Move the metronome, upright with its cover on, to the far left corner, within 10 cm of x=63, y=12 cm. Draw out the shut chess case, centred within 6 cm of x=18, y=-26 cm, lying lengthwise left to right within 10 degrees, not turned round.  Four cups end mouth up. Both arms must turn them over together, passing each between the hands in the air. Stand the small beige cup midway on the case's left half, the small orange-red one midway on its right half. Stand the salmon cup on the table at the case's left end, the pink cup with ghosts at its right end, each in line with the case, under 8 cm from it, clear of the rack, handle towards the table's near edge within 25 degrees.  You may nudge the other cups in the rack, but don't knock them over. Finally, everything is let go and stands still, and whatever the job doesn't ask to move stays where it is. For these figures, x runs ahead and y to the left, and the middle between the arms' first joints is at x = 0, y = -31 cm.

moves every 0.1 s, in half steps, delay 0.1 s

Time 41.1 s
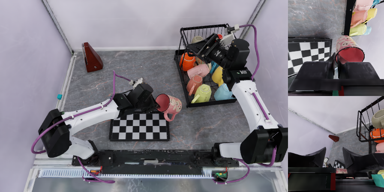C560 R547646396446512583557578525065 L511698348548573549580441511006

R552600562473512450500 L517506480494508535494
R554598561474510447500 L514510475493508540494
R558590575474510441505 L526508474493510548494
R561594578475508436505 L534510467491512548494
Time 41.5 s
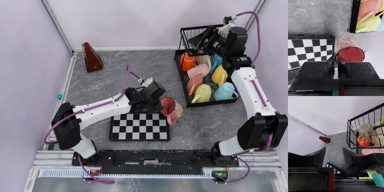C560 R551647406455523586573565521067 L515700346535583544590458507006

R562604569471506436506 L528512467491512548494
R566610562468506434500 L519514467492510550494
R566614554466502433500 L521516473493510548494
R566616547466500433500 L524518476494510543494
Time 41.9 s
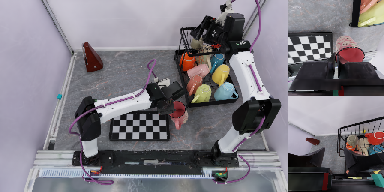C560 R558649419467533588588544517073 L524701342521590538597477500006

R562616542466498435505 L522528481494508537494
R558612535465498439505 L513536486495504533494
R546604520467496453500 L497530488497502526494
R538602516470496461500 L485528490499500523494
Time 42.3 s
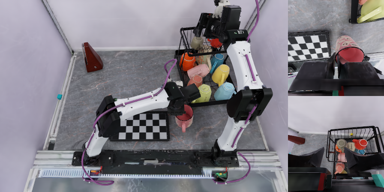C560 R564652429478543588597520514077 L532705341511593535599489496006

R531600512469496467500 L483522491499500519494
R525594515473496471500 L486518494501498516494
R520592513474496476500 L490516495500500513494
R518596505473496481500 L489512493501500512494
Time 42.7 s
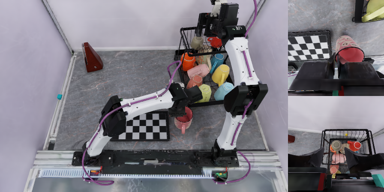C560 R567655432484547587599508514077 L532708341506594533600495496006

R515594502473496485500 L487506491501500510494
R513592502473496487500 L487502491501498510494
R512594505473496487500 L487502491501498510494
R512596505471496488500 L487502491501498510494
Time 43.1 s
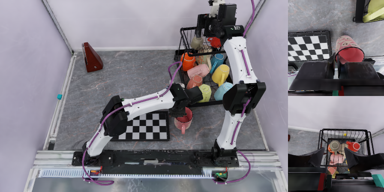C560 R568658434485548586599504515078 L532709341506594533600496496006

R513590500474498489500 L485502492501500510494
R512584497474498491500 L485502492500500508494
R510580491474498491500 L488502493500498506494
R510578491475498493500 L493502498
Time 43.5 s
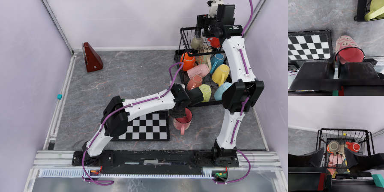C560 R569659435486550586599503515078 L531709340503594533600498495006

R508578491475496493500 L496500499
R508578491475496493500
R508574491476498495500
R508558491480498496500
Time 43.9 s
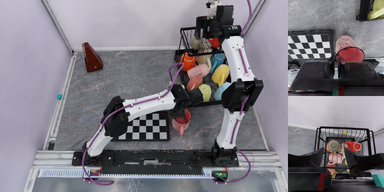C560 R569665435486555582599501516078 L530710339501594533600500496006

R506532492489500497500
R507508494
R505494496
R506494498
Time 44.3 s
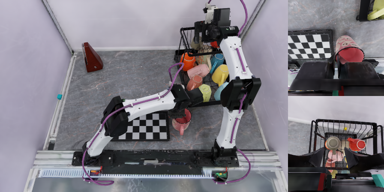C560 R569670434487560579599501516078 L530710339501594533600500496006

R504494499
R501494498
R499494498
R499492498
R500486500
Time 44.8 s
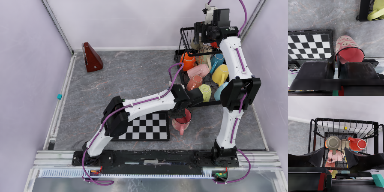C560 R569671434487561578599501516078 L530710339501594533600500496006

R501482502
R502482501
R502484499
R500484500
R500488500
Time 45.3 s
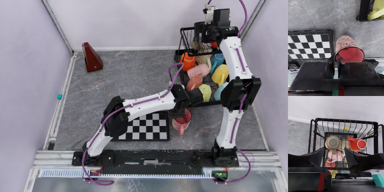C560 R569670434487560579599501516078 L530710339501594533600500496006

hold
R501504502
R501504502
R498506501
R496512507501492502500 L501508498499498502494
R489520514502484501500 L501514496497496505494
R491540517498482501500 L504524493498496507494
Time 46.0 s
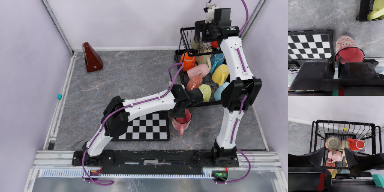C560 R569669434486558580599500517078 L530709340501594534600500496006

R491562519489484499500 L502532491497496509494
R489572526487486500500 L497536490495498512494
R485584536483490499500 L494534493495498512494
R485578536483492499500 L493526496497498509494
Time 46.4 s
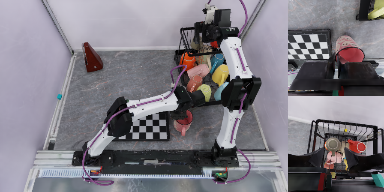C560 R569672436483559579598500521078 L532713339500594533600501497006

R486560531487492500500 L491520497497498509494
R489544518489494499500 L491514497496498507494
R491538511491494498500 L489514497496498507494
R492534509492494500500 L488514495496498507524
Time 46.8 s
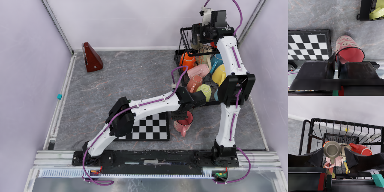C560 R569678441483562577598500522078 L533714339499595533600502497006

R492536507492496500500 L486514496496498507524
R491534505492496500500 L486514494496498507521
R493532504492496500500 L481520493497500509500
R491532505492496500500 L479520494495500512500
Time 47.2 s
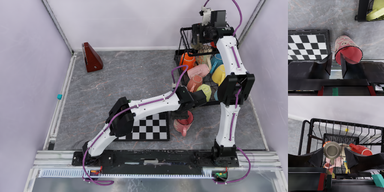C560 R569679441483562577598500522078 L534713339500594533600500498029

R493532504492496500500 L481520493495500512500
R492530502492496500500 L481520493497500509500
R493522498494496500460 L481518493497500509500
R495508497496496501460 L481516493497500509500
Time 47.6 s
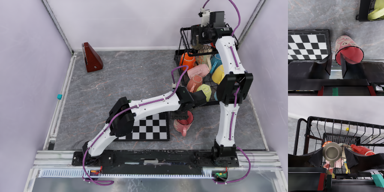C560 R568683442482564575597501523072 L533714339499595532600502498029

R495494497500498500460 L489500497
R498494499500500500460 L493488498
R496494501502500499460 L500472500501500498500
R497492503502500501460 L507456504503500491500
